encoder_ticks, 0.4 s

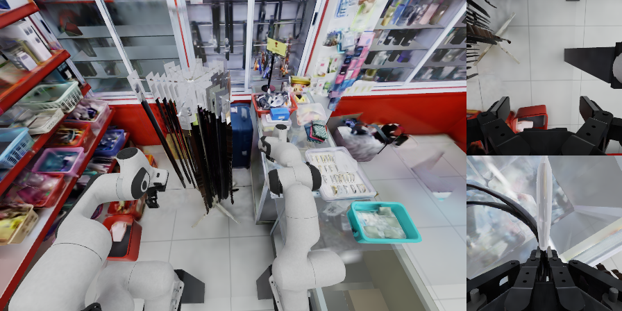R joints 3 56 -11 -74 11 128 70, 740 -365 28, -1 0 -100, -82 57 1, 5. L joints 0 -40 1 -153 -1 112 46, 329 305 314, -3 -1 -100, -100 1 3, 85. Camera -82 -41 1125, 62 -2 -78, -5 -100 -1
2084,2684,1923,1210,2177,3505,2844,5,2048,1596,2054,311,2042,3317,2570,85

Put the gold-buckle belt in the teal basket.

2086,2678,1920,1201,2177,3508,2846,0,2048,1596,2054,311,2042,3317,2570,85
